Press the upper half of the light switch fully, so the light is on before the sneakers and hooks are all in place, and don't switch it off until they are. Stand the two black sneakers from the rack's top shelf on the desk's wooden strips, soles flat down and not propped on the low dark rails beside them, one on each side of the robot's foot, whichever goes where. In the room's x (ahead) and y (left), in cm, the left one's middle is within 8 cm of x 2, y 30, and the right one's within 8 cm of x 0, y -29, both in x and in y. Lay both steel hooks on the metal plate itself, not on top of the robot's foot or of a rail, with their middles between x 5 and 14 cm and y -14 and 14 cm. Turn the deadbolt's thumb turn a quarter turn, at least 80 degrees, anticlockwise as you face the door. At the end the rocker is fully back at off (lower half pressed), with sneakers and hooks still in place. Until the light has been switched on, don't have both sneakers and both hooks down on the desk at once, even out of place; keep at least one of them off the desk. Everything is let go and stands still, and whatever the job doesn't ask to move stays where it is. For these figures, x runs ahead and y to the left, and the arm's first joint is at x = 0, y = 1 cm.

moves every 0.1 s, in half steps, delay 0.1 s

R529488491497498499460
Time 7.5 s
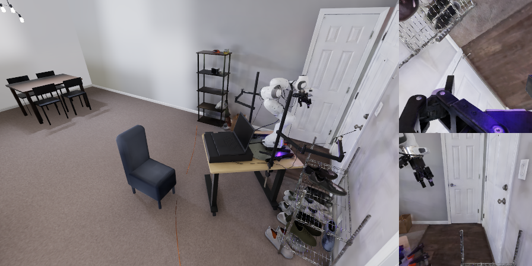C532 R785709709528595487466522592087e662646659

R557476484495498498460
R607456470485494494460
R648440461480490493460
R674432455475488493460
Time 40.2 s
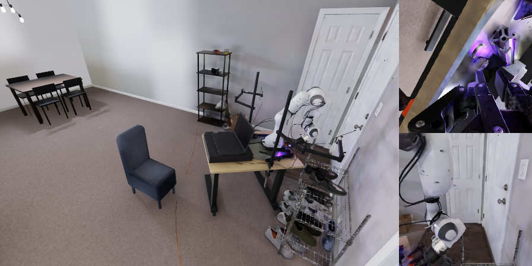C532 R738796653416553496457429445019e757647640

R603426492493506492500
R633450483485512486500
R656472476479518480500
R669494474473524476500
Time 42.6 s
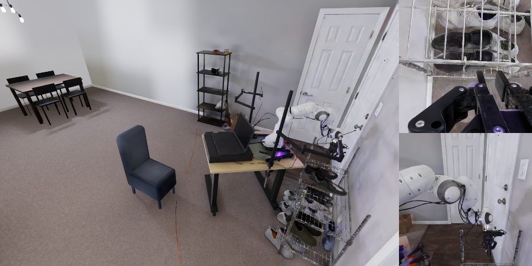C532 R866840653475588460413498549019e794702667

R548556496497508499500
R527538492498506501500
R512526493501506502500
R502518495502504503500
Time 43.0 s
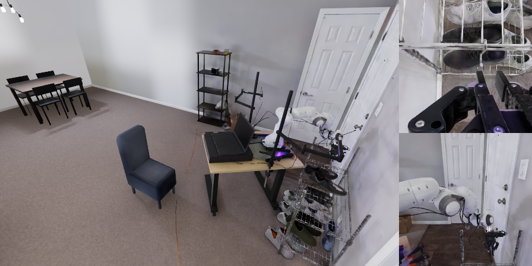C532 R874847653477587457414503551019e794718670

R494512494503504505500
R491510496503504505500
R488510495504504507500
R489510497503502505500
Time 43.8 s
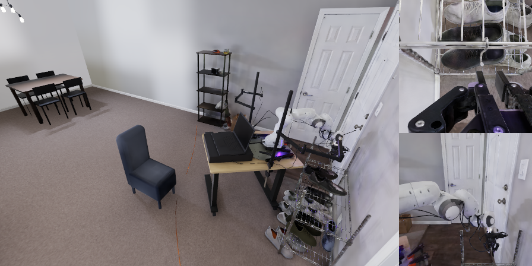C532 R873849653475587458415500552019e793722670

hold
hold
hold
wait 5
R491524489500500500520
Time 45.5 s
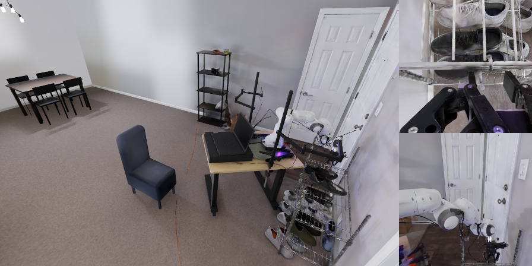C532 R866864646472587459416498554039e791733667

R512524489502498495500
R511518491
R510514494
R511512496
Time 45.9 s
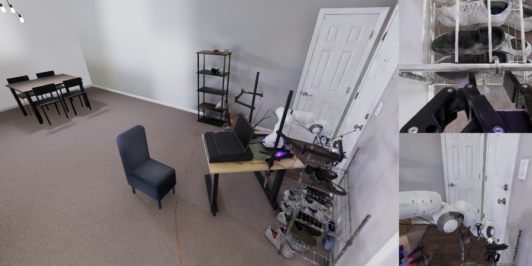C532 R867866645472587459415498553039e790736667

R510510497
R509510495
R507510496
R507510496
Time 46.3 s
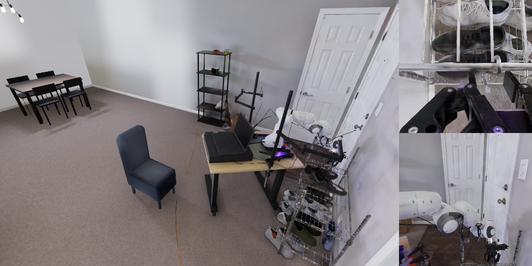C532 R867866644473587459415499553039e790737667

R505508497
R503504498
hold
hold
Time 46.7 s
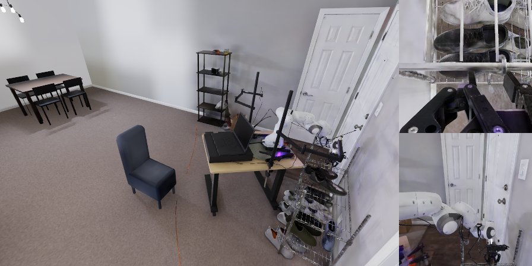C532 R868867644474587459415500553039e789738667

hold
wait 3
R498500501498500501460
R498498501498500501460
R498498501498500501463
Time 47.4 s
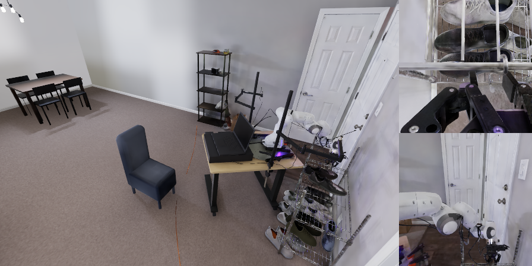C532 R868867644474588459415500553027e789738667

R499498503498500501472
R499498503498500501481
R499496503498500501491
R498490501498500501494
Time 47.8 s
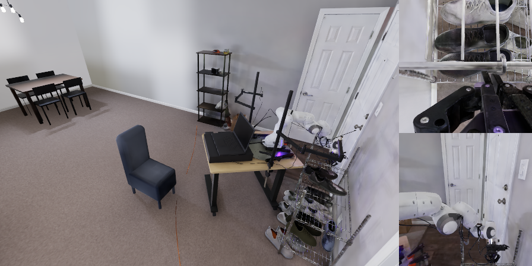C532 R868867644474588459415500553006e789738667

R498484501500500500494
R499474503500500500494
R501464506
R504450511
R504440519
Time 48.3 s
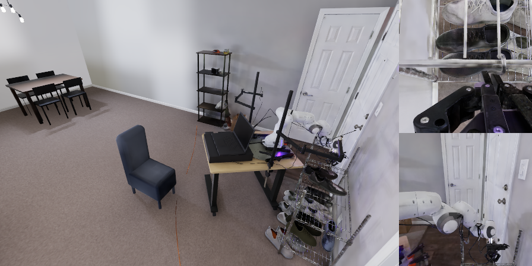C532 R869865644475588459415500552006e790737667

R503440521
R499440523
R493452520
R486460515
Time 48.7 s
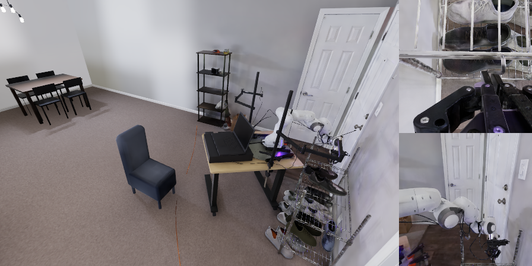C532 R873858647477588458414501551006e792731668

R481472511499506503494
R479480507499506503494
R481484506499506503494
R482484505499506503494
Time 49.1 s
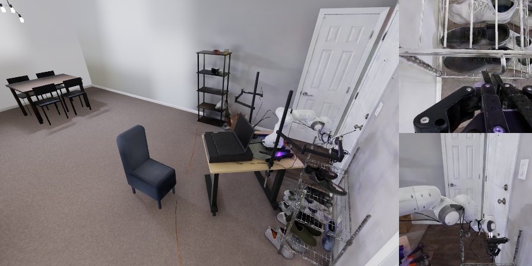C532 R873857648476588458414501551006e792728668

R482484505
R482484505
R482486505
R480494505
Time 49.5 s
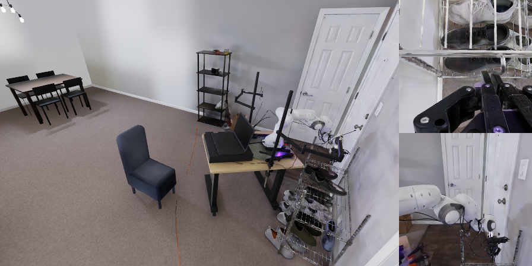C532 R873855648476588458415502552006e792727668

R479502503
R482510501
R488510500
R497508499
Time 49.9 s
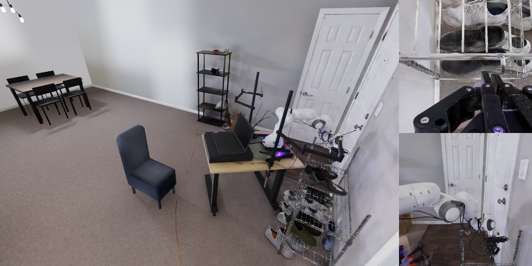C532 R870854648474587458415500553006e793724668

R503504498
R508502498
R508500498
R508500498
R509502500
R508502498
R506502499
R506502499
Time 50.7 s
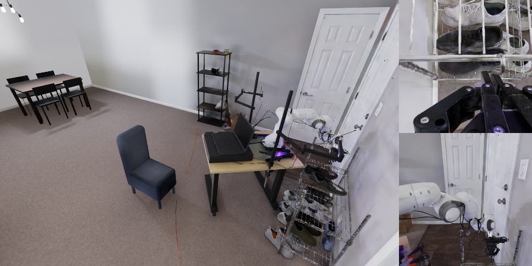C532 R870854648474587459415500553006e793724668

R504502500
R503502498
R502504499
R502504499
R502504499
R494460494506496503494
R487418489513494507494
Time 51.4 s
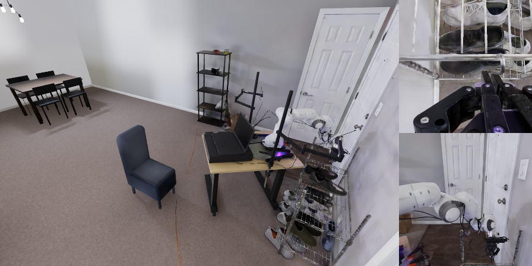C532 R871854648474587459415500553006e793722667

R463378484523490512494
R438346480530490517494
R396340483538486522494
R361344489545484527494
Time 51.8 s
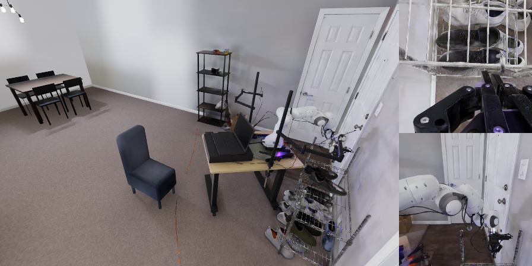C532 R871841645473590466413493549006e793709662

R324360498551482529494
R303374501553482530494
R291384503556480530494
R290390506555480529494
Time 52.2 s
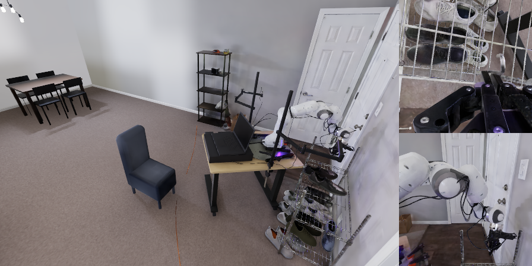C532 R853822642463592485412470537006e787685649

R290396510555482529494
R291398516552482528494
R295404523551482526494
R299410530549482525494
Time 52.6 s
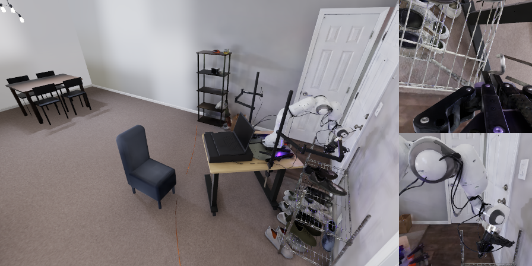C532 R824809642449586507416449516006e775667638

R303420537549482525494
R307426540548484524494
R312434546545484523494
R317440550544486521494
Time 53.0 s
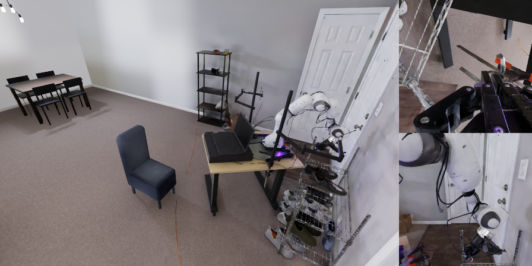C532 R798800646438575521422437495006e765657634

R320448555540488519494
R325452560539488517494
R328456562538490518494
R331458563538490518494
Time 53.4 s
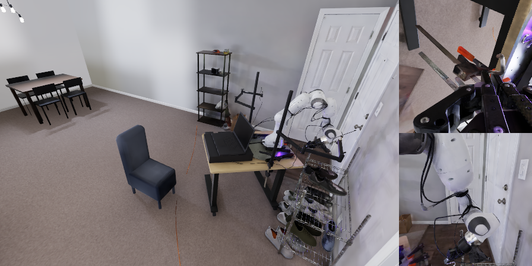C532 R777796652430565529429433479006e759653633

R335462561537490516494
R337466562536490514494
R357478555529494511494
R375490552523496508494
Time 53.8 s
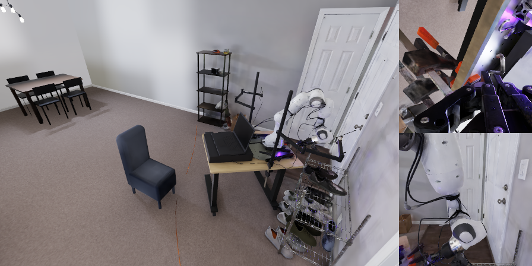C532 R751794661421550535439431461006e756650633

R404504542515500503494
R423512534510500501494
R441518526506502499494
R449524520
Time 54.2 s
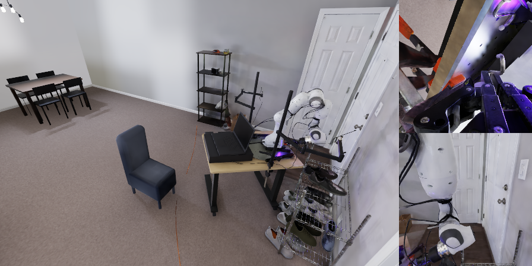C532 R739795667420547537440432457006e755651632

R456524516
R459524514
R466518512
R471514509
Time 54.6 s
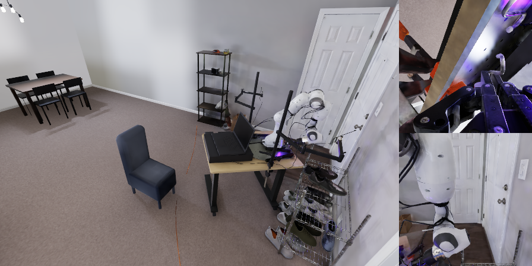C532 R735798669420548538440433457006e756652631

R478510506
R483506503
R484502500
R486502499
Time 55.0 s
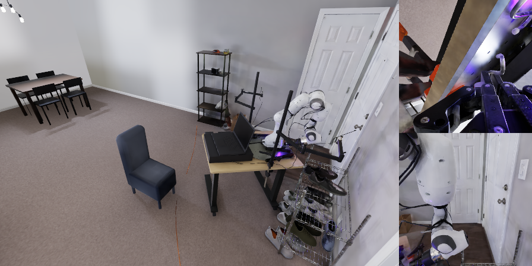C532 R734799670421547538439434456006e757653630

R486500499
R488500500
R493500499
hold
